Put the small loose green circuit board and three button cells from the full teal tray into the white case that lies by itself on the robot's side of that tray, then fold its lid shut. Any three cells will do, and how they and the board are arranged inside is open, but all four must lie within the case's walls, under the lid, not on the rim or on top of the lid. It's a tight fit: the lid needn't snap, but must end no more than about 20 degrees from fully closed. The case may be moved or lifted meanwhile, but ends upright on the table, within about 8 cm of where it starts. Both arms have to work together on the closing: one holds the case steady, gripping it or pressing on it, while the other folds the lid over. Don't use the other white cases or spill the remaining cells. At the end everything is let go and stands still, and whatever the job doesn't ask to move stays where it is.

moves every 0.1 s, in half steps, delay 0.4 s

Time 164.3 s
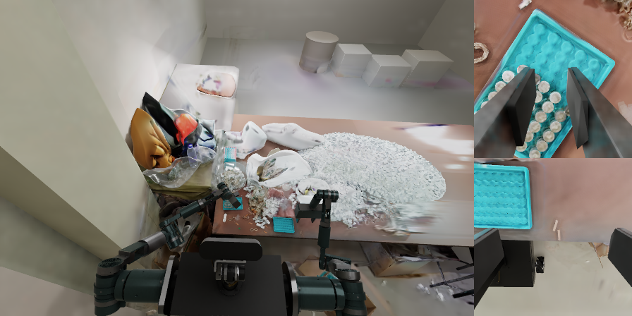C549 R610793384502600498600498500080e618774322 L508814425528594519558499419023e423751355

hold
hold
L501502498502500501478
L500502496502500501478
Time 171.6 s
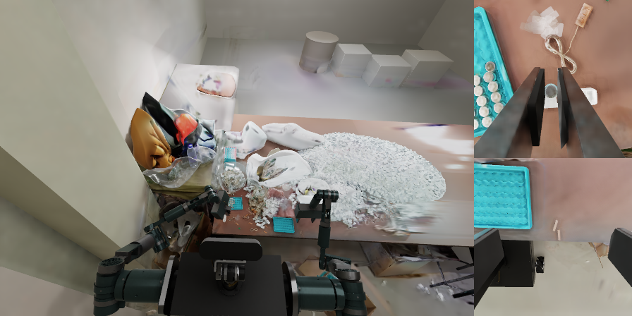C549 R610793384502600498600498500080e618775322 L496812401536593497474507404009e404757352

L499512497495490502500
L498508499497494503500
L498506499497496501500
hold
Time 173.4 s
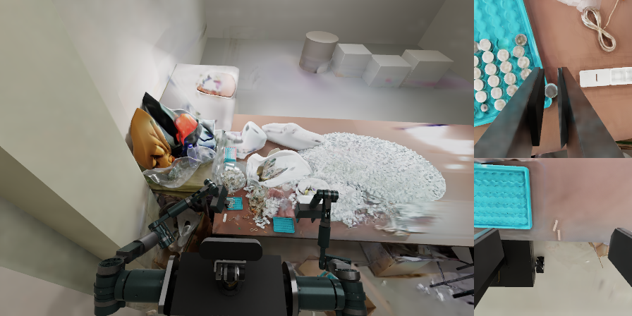C549 R610793384502600498600498500080e618775322 L494813414534594496475505403009e411753355

L495514496492486503500e497490507
L496514494492488503500e492488508
L491512496494490504500
L495508496495492502500
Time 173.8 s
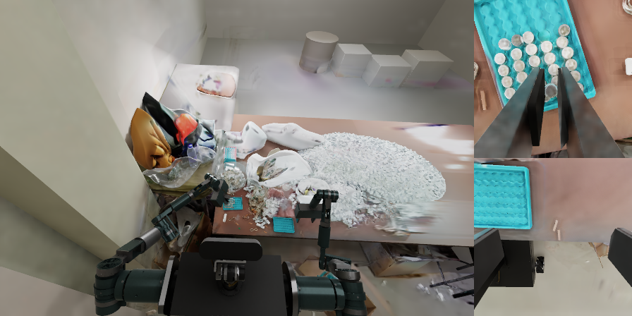C549 R610793384502600498600498500080e618775322 L495813422535594496473506404009e415747359

L499506497497494501500
hold
hold
hold
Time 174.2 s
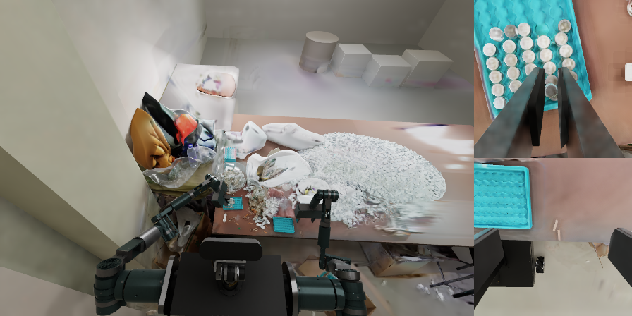C549 R610793384502600498600498500080e618775322 L494815422534594495482501402009e414745360

hold
L498488499
L499478497500502500500
L501482478503506499500
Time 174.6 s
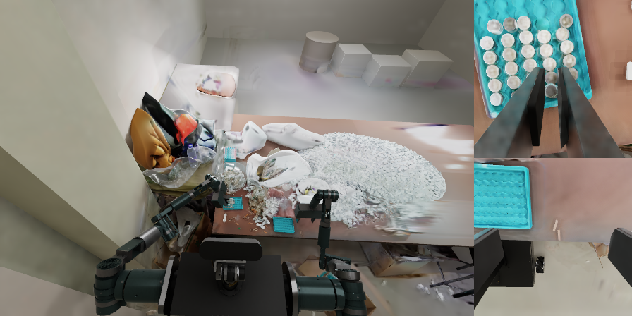C549 R610793384502600498600498500080e618775322 L493816422533594495484500401009e414746360

L502490457503508497500
L500498430503508497500
L503500414505510498500
L503504418505510498500
L501504433503508497500
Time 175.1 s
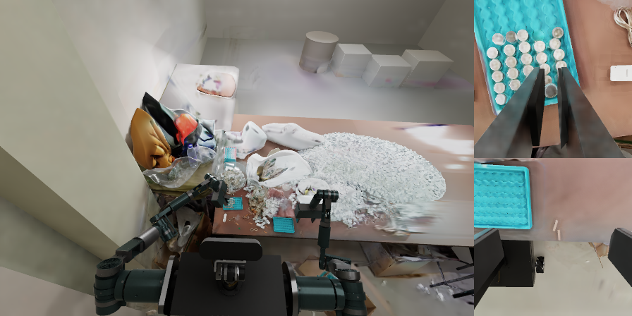C549 R610793384502600498600498500080e618775322 L494812419534594495481502402009e411747359

L501502454e498538466
L500502471500502500500e508532471
L503508484497496501500
L498516495494490504500
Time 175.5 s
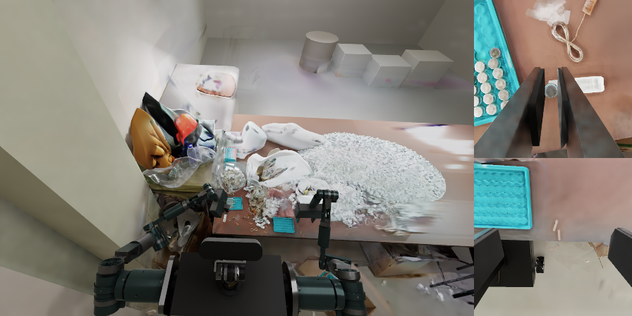C549 R610793384502600498600498500080e618775322 L495812403536593496475505403009e404756353

L496514498492488503500
L496512498495490502500
L498508499497494501500e511510490
L498506499497496501500e511510490
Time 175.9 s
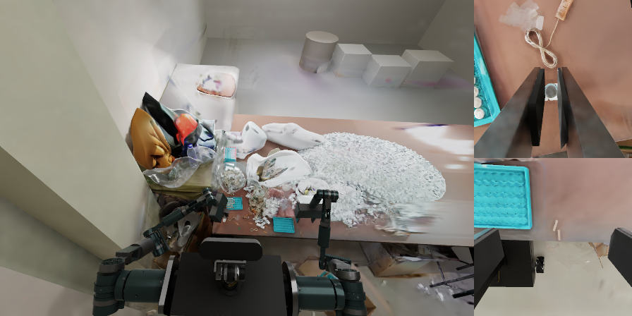C549 R610793384502600498600498500080e618775322 L494813397535594496475505403009e404761348

L501504498
hold
hold
hold
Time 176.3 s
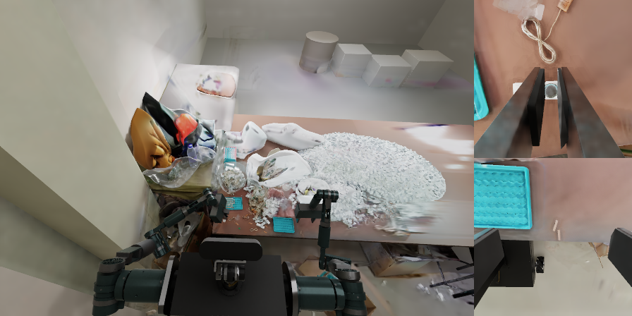C549 R610793384502600498600498500080e618775322 L494815397534594494481501402009e405763347

L498498504504510500500
L497496507510518498500
L496498505505510498500
hold
L500502500497496501500
L499506497495490502500
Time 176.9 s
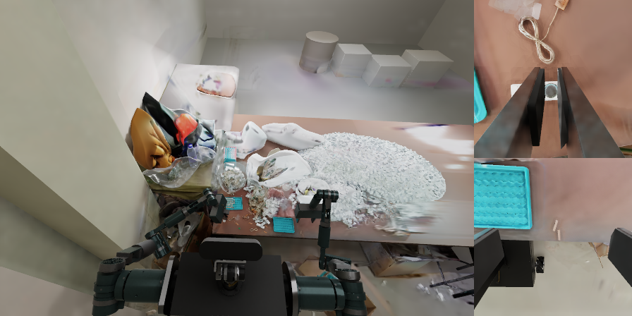C549 R610793384502600498600498500080e618775322 L493816397533594494477502403009e405763346

L502504496495488502500
L500506496495490502500
L499504497
hold
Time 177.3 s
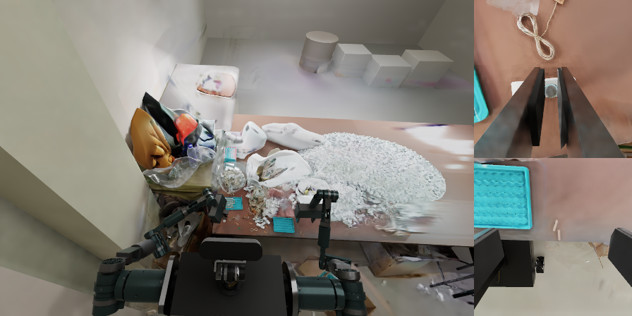C549 R610793384502600498600498500080e618775322 L493816397534594494476503403009e405763347

hold
hold
L499500502500498500514
L500500500500500500510
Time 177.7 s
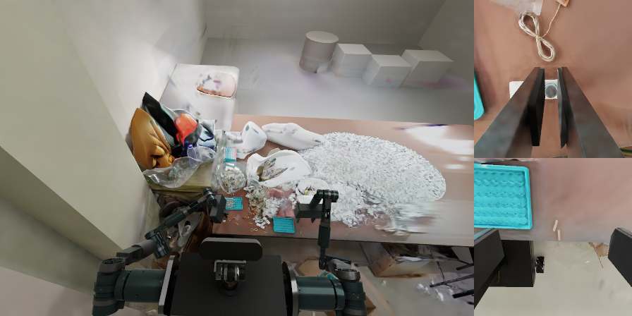C549 R610793384502600498600498500080e618775322 L493816397533594494481500402009e405763346

hold
hold
hold
hold
hold
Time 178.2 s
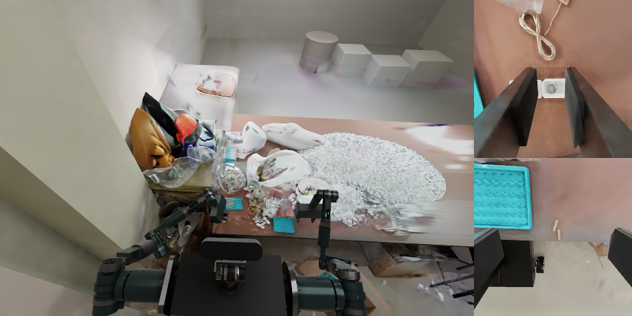C549 R610793384502600498600498500080e618775322 L493816397533594494482500402020e405763346

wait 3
L499488502
L499476502500498500500
L509472515500480500500
L516472529501466498500
L523484537499458497500
L526496544498452499500
L528502545498450499500
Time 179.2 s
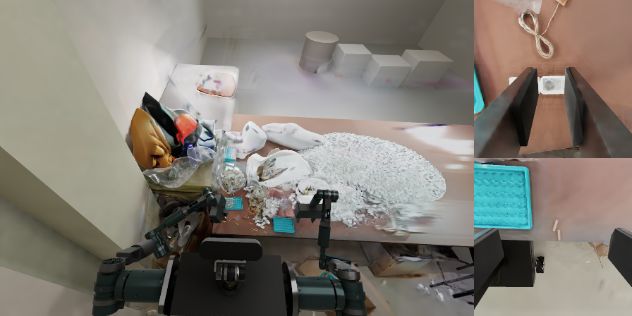C549 R610793384502600498600498500080e618775322 L493814397532594494485499401020e406763347

L530502546498450499500
L529504543498452499500e531482514
L528504545500450500500e529476519
L526504551499464502500
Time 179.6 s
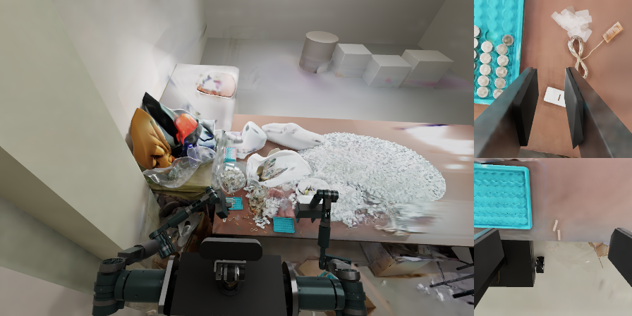C549 R610793384502600498600498500080e618775322 L497811406533594506519499402020e412762347

L533502549500480500500
L524498539500490500500
L514500522e506466527
L504506511e488480521
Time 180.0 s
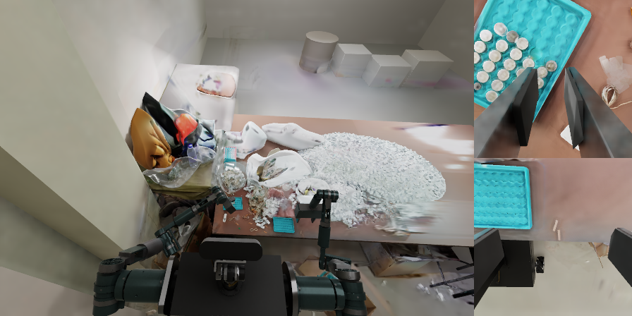C549 R610793384502600498600498500080e618775322 L503813416529594516553498415020e419759348

L490510502504502502500
L492512499
L495512498
L496508498
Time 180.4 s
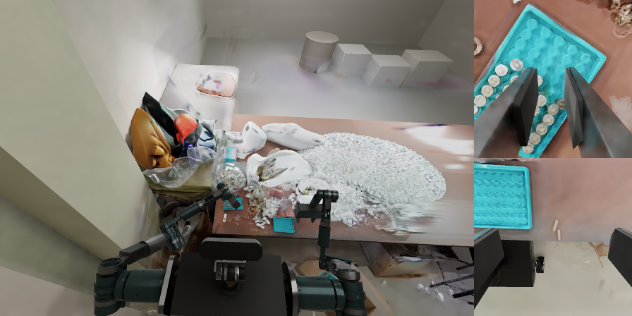C549 R610793384502600498600498500080e618775322 L508813423528594518558498419019e424753353

L496506498
hold
hold
hold
